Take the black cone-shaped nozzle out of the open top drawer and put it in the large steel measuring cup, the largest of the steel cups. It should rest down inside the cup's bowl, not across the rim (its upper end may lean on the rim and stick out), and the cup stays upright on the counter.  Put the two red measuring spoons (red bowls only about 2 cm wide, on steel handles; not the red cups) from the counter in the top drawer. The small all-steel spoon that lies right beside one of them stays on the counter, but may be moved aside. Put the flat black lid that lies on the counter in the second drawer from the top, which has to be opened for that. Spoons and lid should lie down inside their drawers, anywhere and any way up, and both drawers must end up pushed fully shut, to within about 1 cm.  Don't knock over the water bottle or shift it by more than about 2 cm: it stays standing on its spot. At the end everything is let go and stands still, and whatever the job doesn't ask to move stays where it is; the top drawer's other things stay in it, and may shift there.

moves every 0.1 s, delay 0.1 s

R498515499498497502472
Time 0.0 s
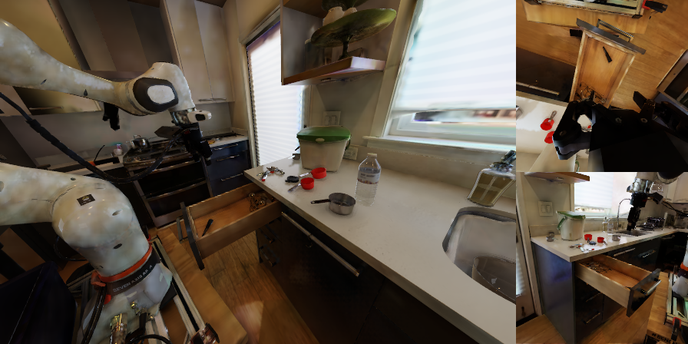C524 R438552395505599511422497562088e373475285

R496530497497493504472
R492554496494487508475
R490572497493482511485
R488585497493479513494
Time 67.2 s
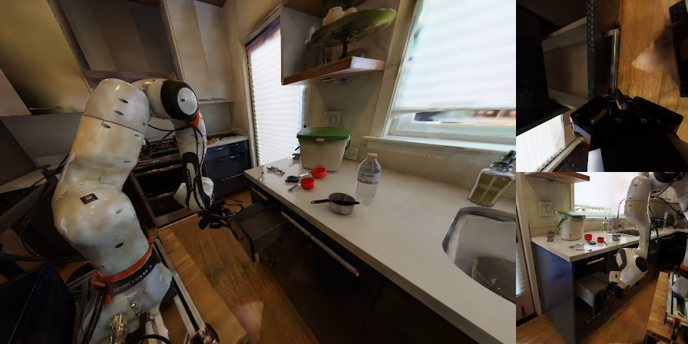C524 R444652408552584514429552454015e430488371

R463510473495502506490
R469509477496502504490
R471509479497502503490
R476509481497502503490
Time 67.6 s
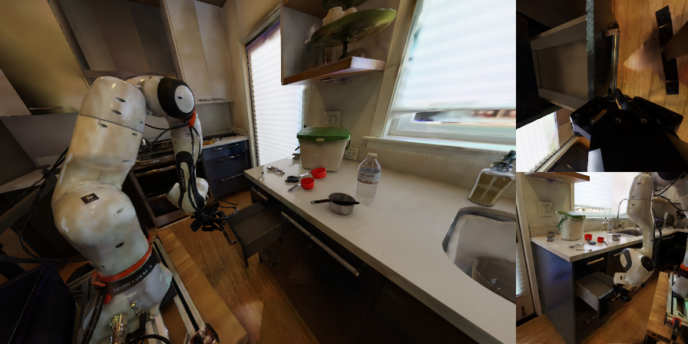C524 R437652403549586512427548452015e428486370

R480509484497502503490
R484509486497502502490
R486509488497502502490
R486509488497502502490
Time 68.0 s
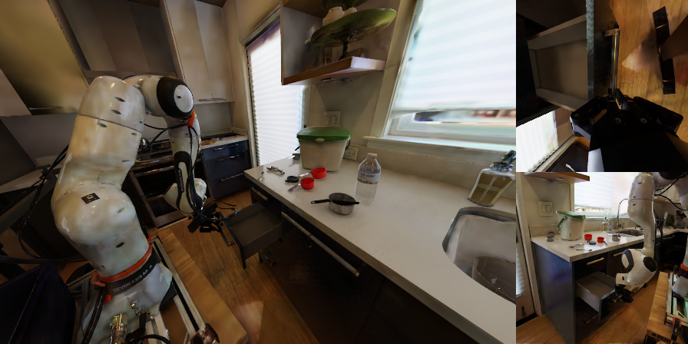C524 R435652402548587512427548452015e427486370

R486509488497502502490
R486509488497502502490
R486509488497502502490
R493504493497502502522
R499499498497502502521
R499500498497502502521
R503499499498502500513
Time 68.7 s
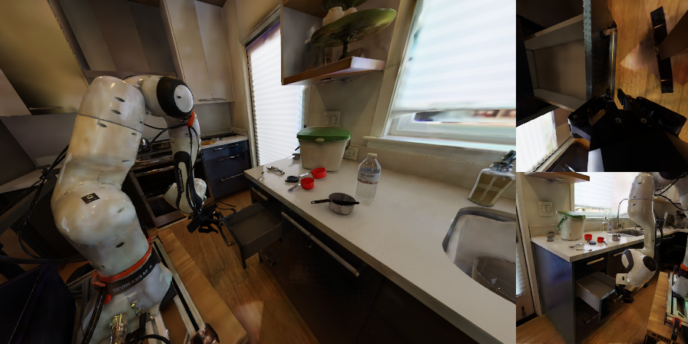C524 R433652401547588511425546452028e427486370

R499486499
R493474498
R493454499
R495437498499501499500
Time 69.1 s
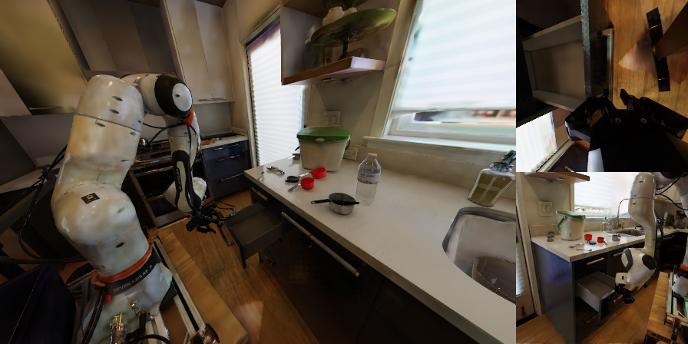C524 R432650401545589510424544453036e426483368

R516426501500503499500
R538421504502504499500
R556423505502505499500
R567428504502506500500
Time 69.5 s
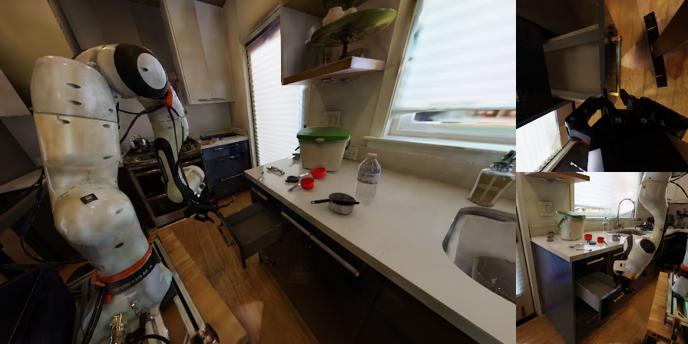C524 R435633405544589509422543455036e418472354

R569433503501507501500
R567436504501507502500
R565440506501507503500
R565444507501507503500
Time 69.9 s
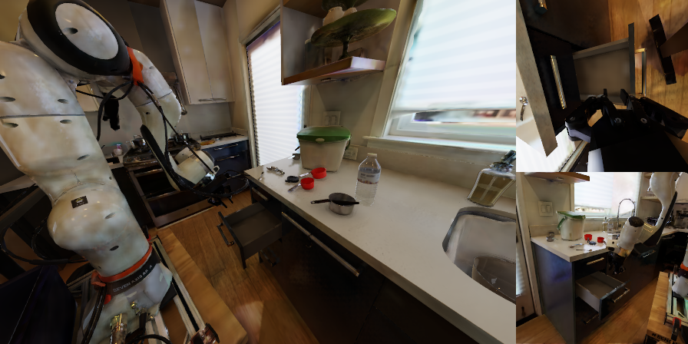C524 R455613409543590508418543463036e412465338

R568448509501506503500
R570452511501506504500
R574458511502511506540
R576463511502516509540
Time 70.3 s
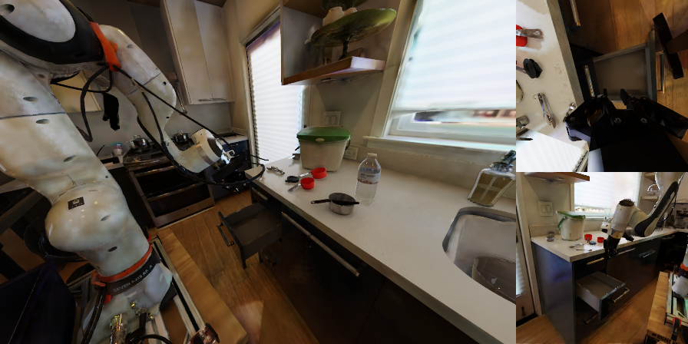C524 R475596413541591508414541471038e409463331

R578468510502522512540
R578474513503526515539
R580480515504528517530
R581485517504528518522
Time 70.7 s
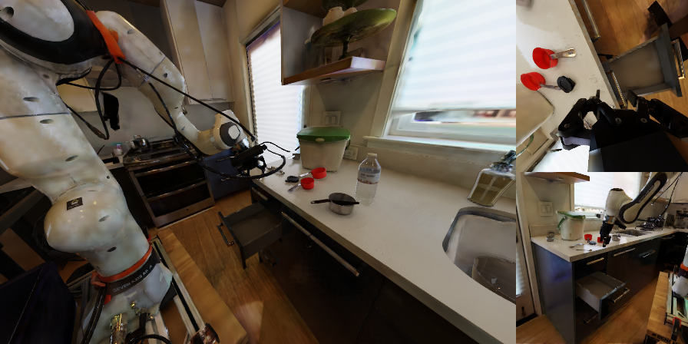C524 R498583415534594507406534495070e413464332

R581490518504527518513
R581493520504526518500
R571497520504523517500
R561500519503519515500
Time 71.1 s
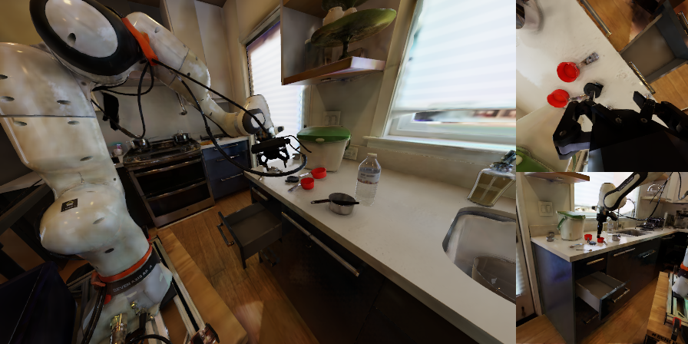C524 R522575418523597506405521525088e425468340

R544504517502514513500
R530505515501511511500
R520506513501509510500
R514505511501508509500
